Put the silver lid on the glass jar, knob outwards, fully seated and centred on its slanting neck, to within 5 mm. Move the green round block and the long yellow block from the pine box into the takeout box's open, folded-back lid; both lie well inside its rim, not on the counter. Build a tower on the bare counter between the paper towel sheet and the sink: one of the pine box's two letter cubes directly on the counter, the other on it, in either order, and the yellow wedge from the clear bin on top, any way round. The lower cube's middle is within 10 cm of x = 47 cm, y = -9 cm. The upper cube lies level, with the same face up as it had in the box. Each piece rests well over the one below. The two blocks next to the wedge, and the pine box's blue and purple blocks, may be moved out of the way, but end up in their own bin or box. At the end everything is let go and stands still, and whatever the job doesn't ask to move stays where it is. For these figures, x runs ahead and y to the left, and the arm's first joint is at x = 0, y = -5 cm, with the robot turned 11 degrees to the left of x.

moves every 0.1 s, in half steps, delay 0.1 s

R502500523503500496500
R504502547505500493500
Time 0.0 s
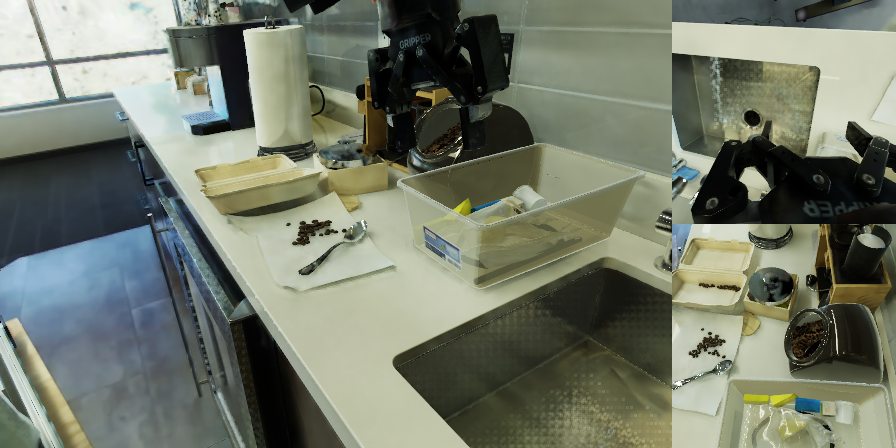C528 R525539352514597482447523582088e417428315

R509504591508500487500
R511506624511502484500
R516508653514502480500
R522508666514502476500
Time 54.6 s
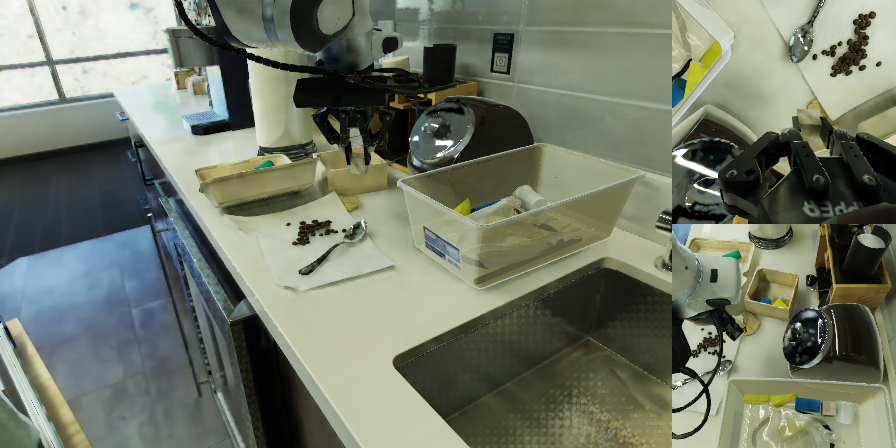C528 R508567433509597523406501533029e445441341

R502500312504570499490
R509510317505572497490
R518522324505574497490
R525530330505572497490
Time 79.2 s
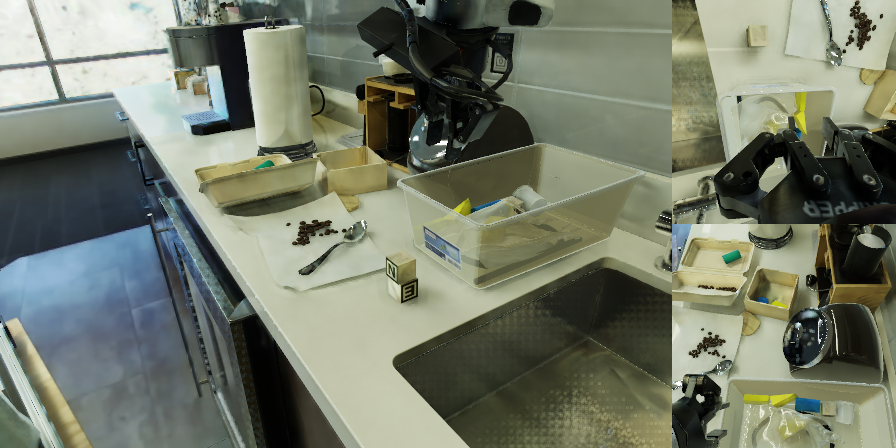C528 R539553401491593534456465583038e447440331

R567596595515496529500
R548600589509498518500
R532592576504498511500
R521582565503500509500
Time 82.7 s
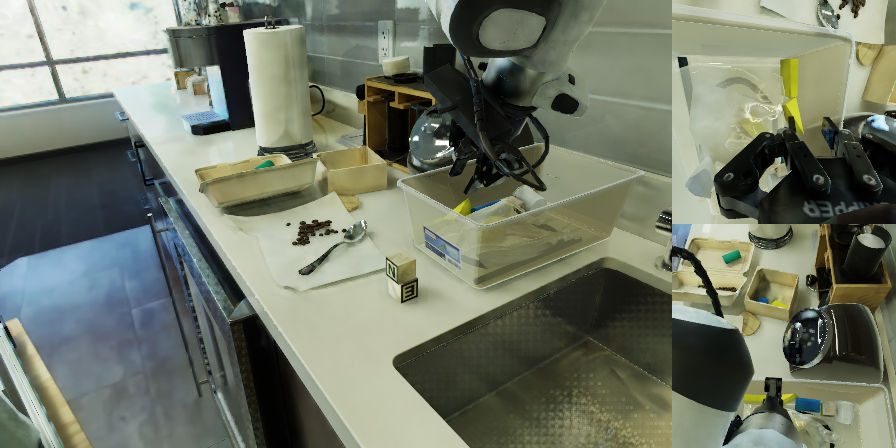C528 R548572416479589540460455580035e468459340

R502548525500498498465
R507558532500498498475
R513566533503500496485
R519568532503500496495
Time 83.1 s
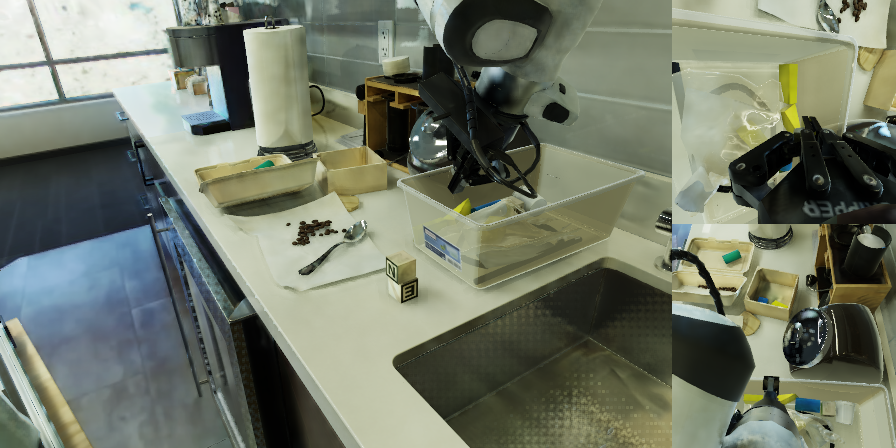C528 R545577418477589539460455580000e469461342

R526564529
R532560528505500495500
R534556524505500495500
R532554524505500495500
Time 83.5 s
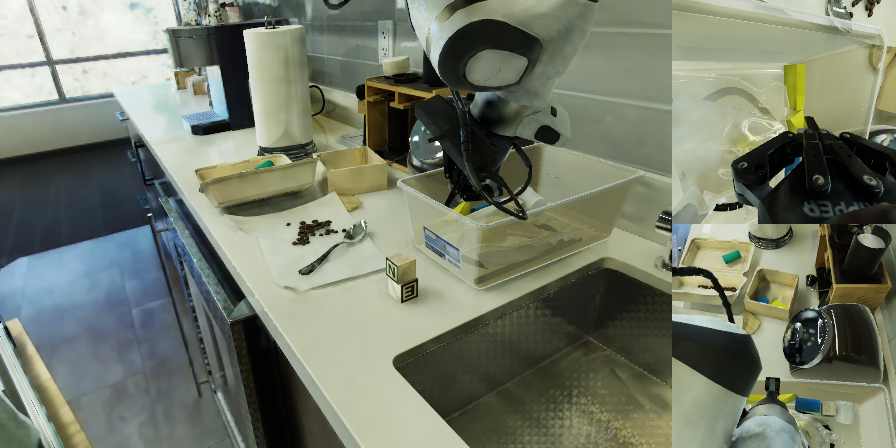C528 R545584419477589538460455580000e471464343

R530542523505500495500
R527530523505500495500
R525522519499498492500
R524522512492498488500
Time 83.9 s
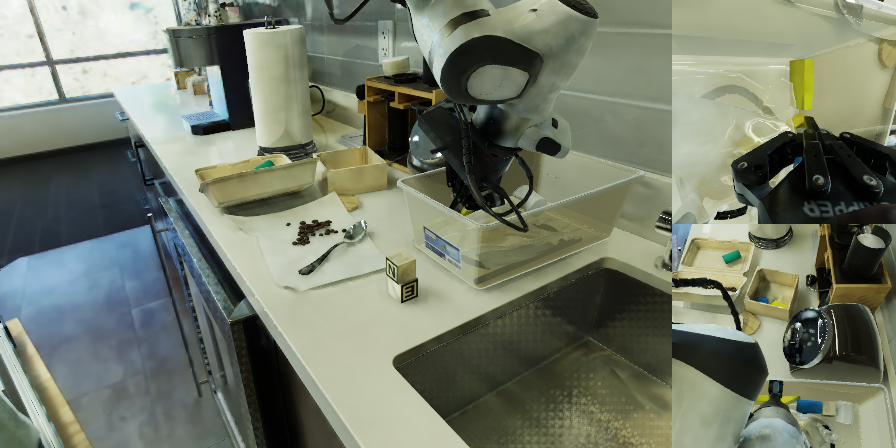C528 R546586419477589538460455580000e471466345

R525522506483498483500
R524522500475498481500
R521520495473500481500
R518520491473500481500
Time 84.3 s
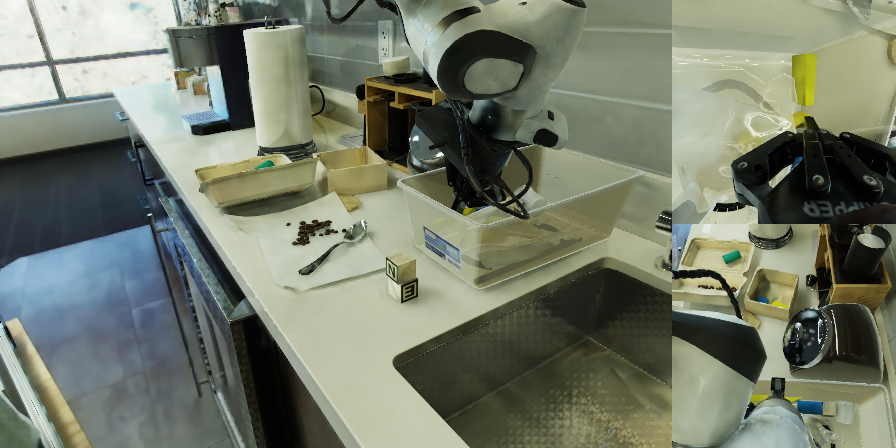C528 R547586420482593531458464583000e470466347

R518520491480500484500
R518520491488500490500
R515520493493500493500
R513520494495498493500
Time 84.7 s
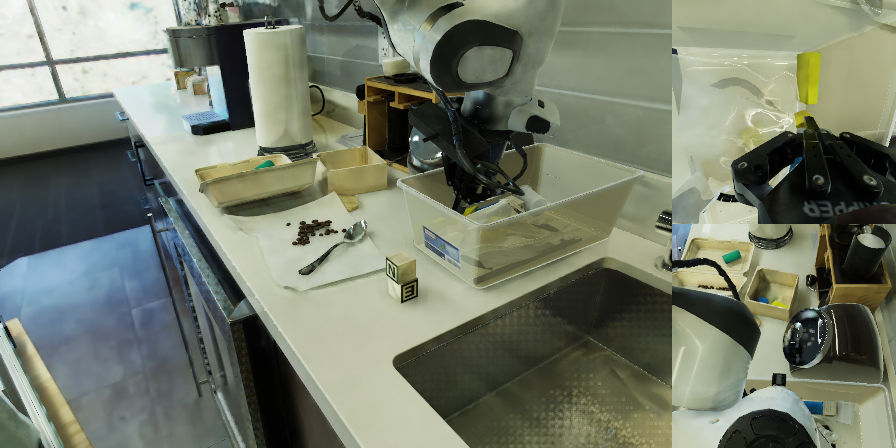C528 R548586419486596525457472586000e468465350

R513502494495498493500
R513486496497498493500
R521484506506498499517
R532482516515496505517
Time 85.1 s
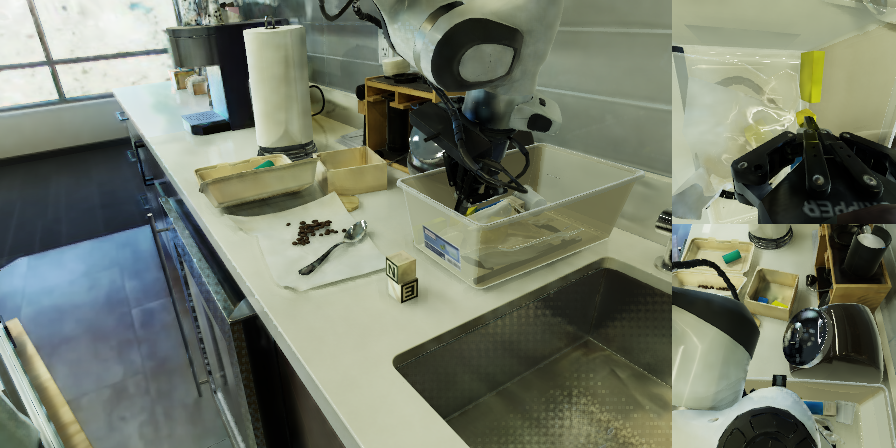C528 R549586419487596524456473586003e468465350

R541488523525496508514
R546494530532494514505
R538506529527494511500
R530514525519494509500
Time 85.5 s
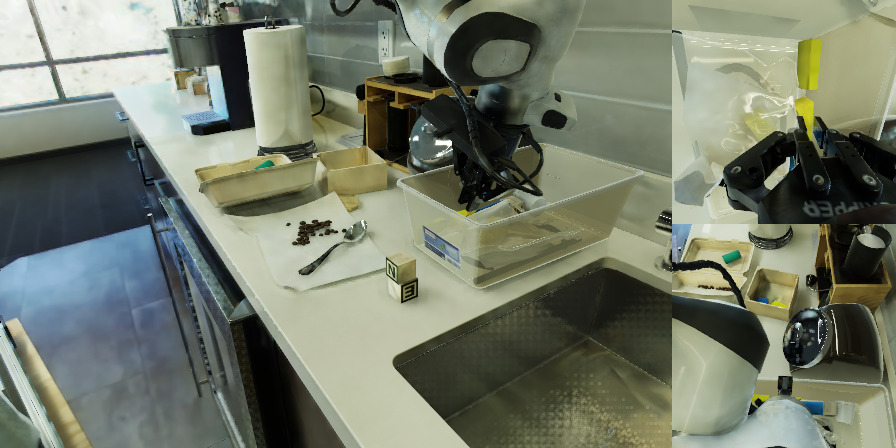C528 R553583420484593532457464583017e470467347

R518514525513494506500
R510510526511494504500
R508506526510496504500
R509504520510496504500
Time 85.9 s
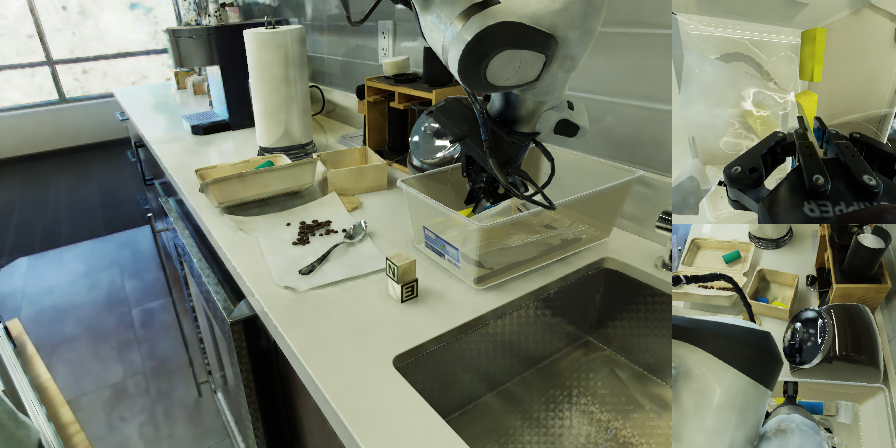C528 R555584420483592534456462581017e473470346

R509504518508496503500
R510504514508496503500
R509504508
R505502505
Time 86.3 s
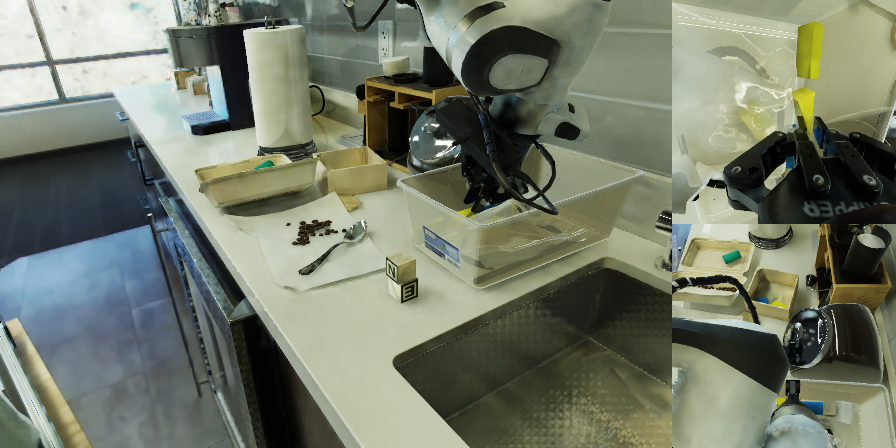C528 R555585422481591537456459579017e474471346

hold
hold
R496496501
R496496499
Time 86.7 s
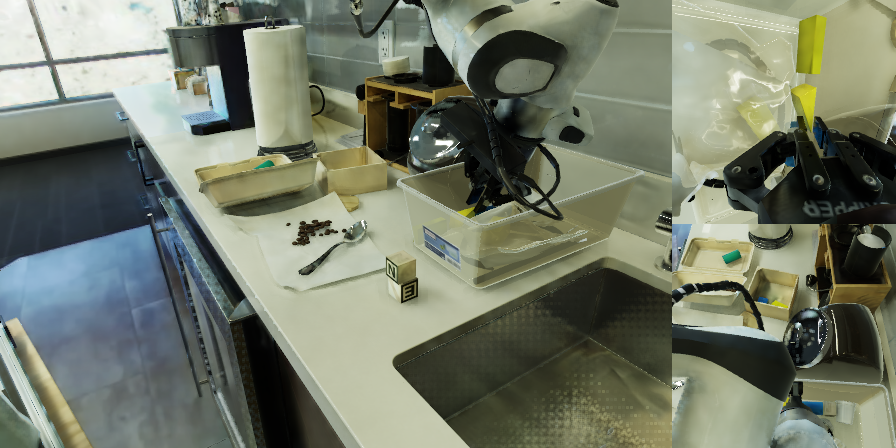C528 R556585423481591538455458579017e475473346

R496498497
R496498497
R496498497
R496498497
R496498497
R496498497
R496498497
R496498497
R497498495
R499498496
R499498496
R499498496
R499498496
R499500496
hold
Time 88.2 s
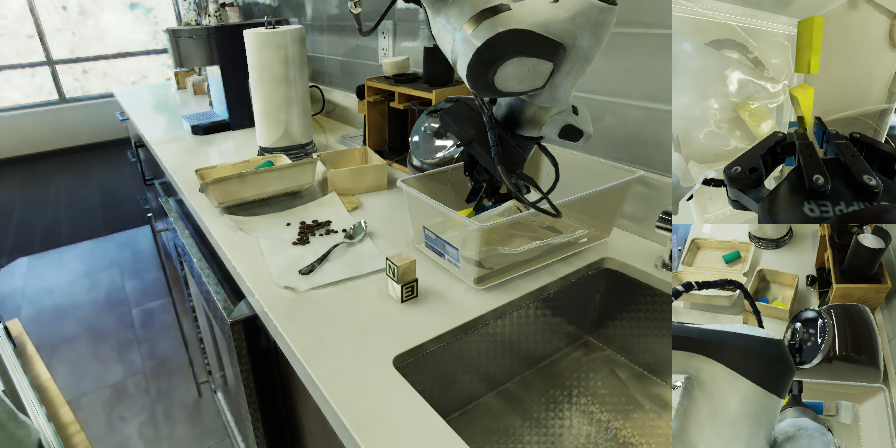C528 R556585423481591538455458579017e475472346

hold
hold
hold
hold
R479492494502504502483
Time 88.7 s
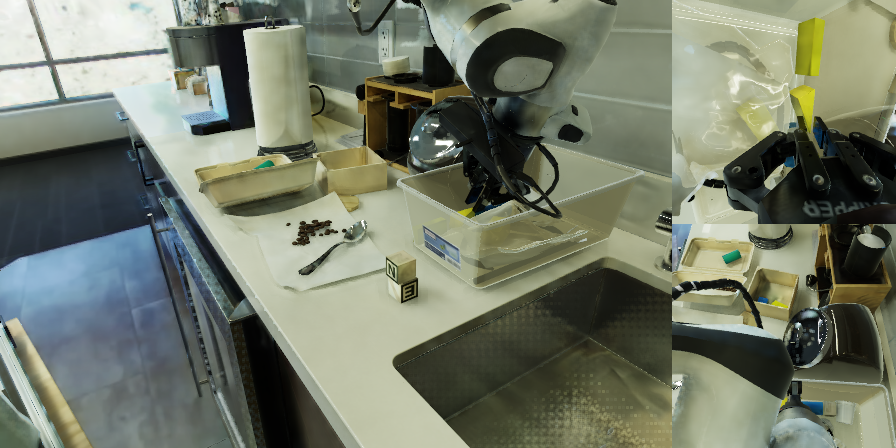C528 R556585423481591537455458579017e474471346

R457484489505508507483
R461496493505506505486
R476512500506506503500
R493526503
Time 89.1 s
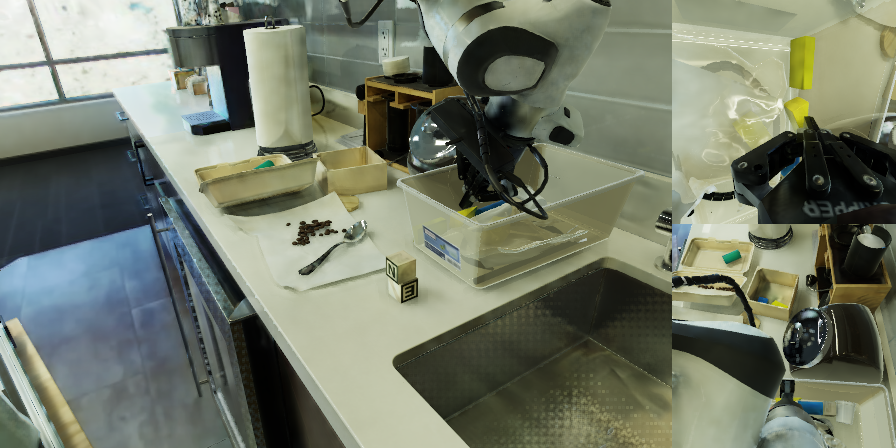C528 R550584421478590538459456580000e473469345

R505536507505504497500
R510530510505502497500
R514522513505502495500
R516520511499502492500
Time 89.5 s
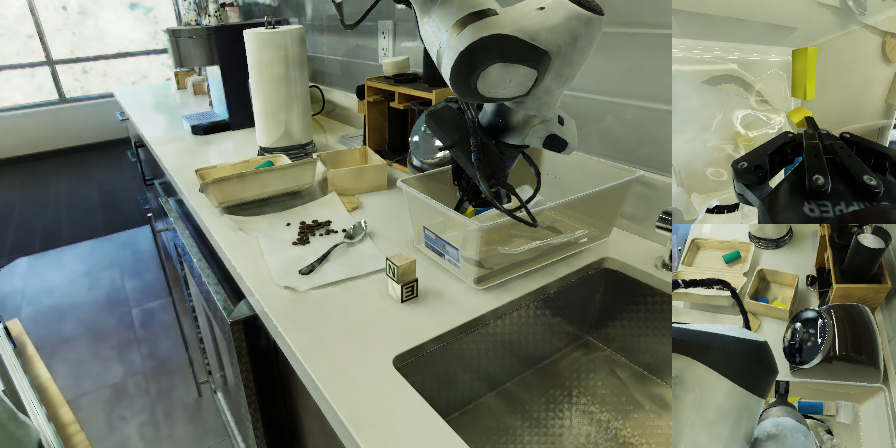C528 R549586420477590537459456580000e473468345

R517518507494502489500
R518518503484500485500
R517518497477500482500
R517518495473500481500
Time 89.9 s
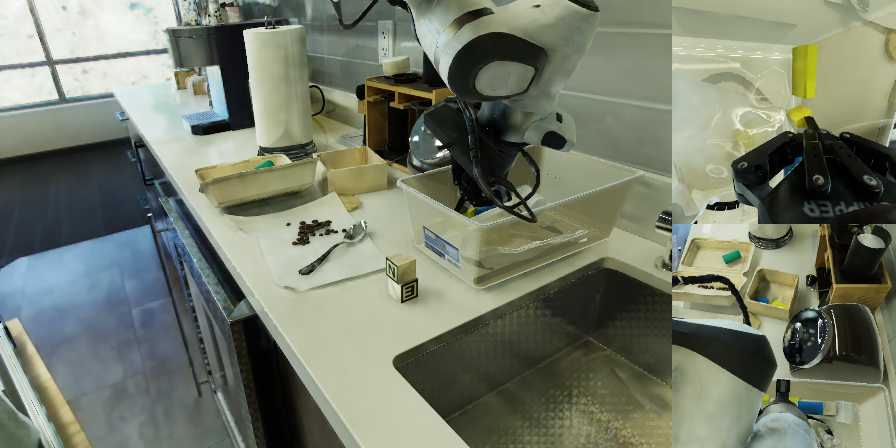C528 R550586421480592533458461582000e472468347

R515518493475500481500
R515518493482500485500
R515516493490500488500
R514516492495500491500
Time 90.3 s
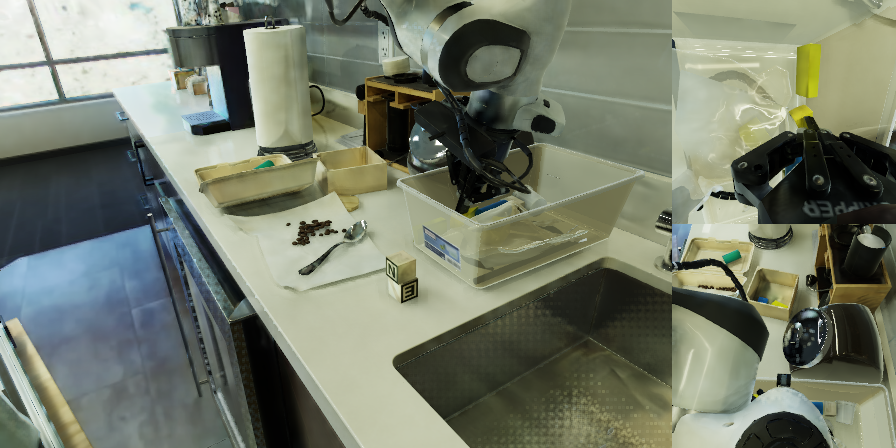C528 R550586420485596524457472586000e469467350

R513516494497500493500
R511516496497498493500
R509516497497498493500
R506516499
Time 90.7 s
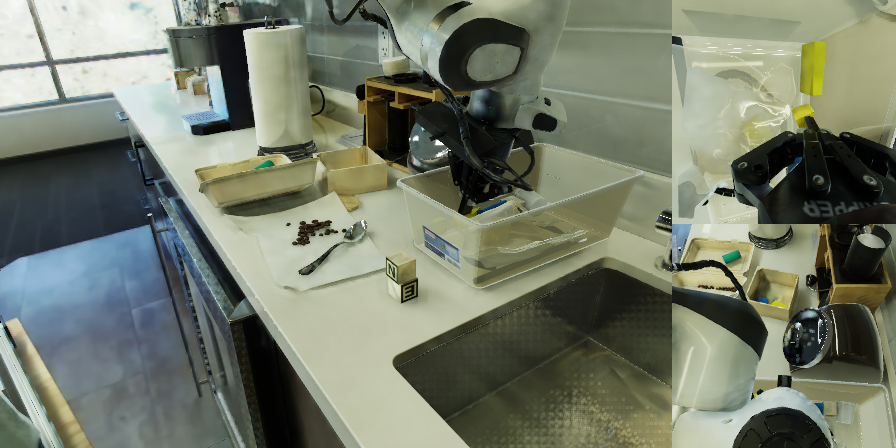C528 R551587419487597523456474586000e469467351

R502516502
R500516502
R500514502
R497514504
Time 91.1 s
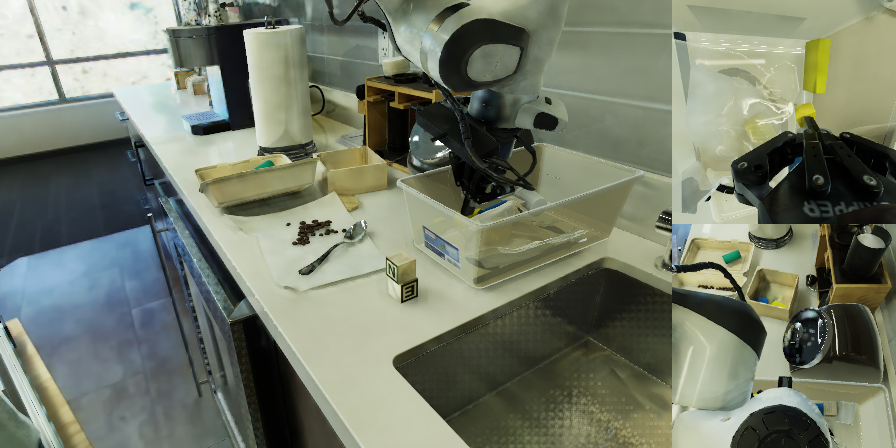C528 R552587419488597522456475586000e469467351

R497514504
R497514504
R496506499
R494498497
R494490497
R494482497
R509482510509492506517
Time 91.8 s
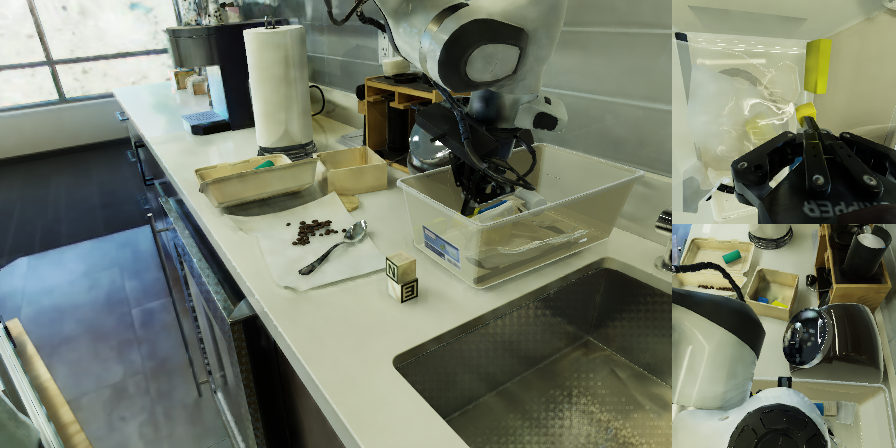C528 R552587419488597522455475586000e469467350

R523480522519482509517
R537480533526474513514
R550486541533468518500
R546494538528476515500
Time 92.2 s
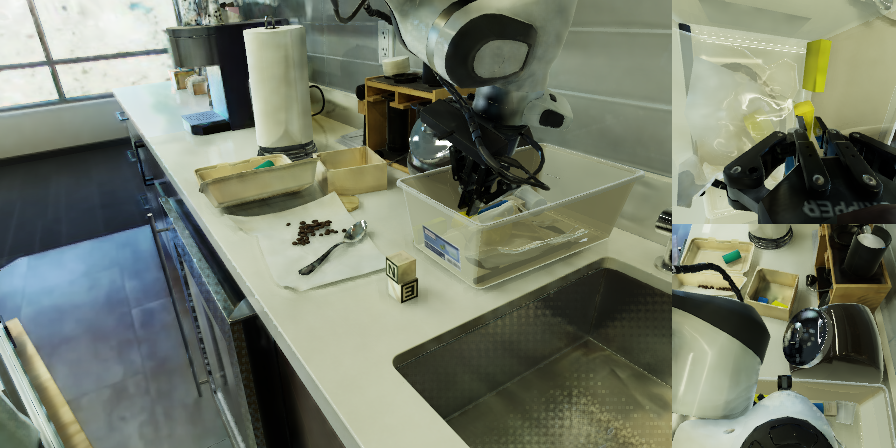C528 R553584420483595526449469580017e471469349

R539502533522484512500
R525504531517492507500
R515500531513494506500
R510496526511496506500
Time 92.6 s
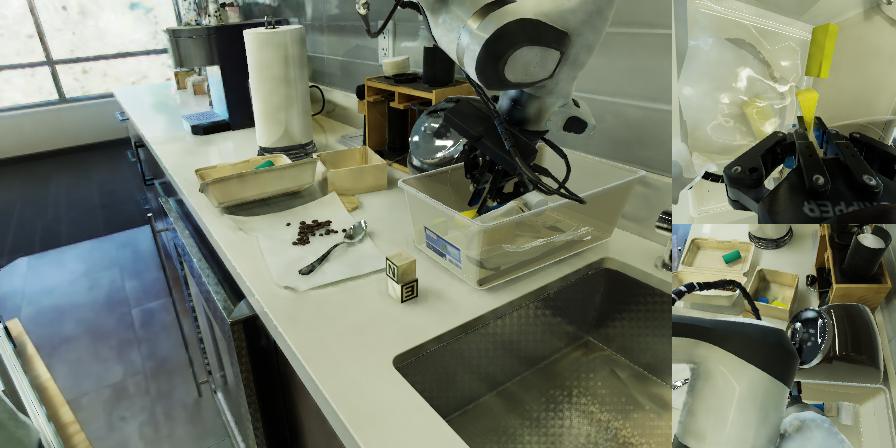C528 R557586422479593530446464576017e475475347

R511494520511496506500
R513490516510496504500
R516486511508498501500
R515486509
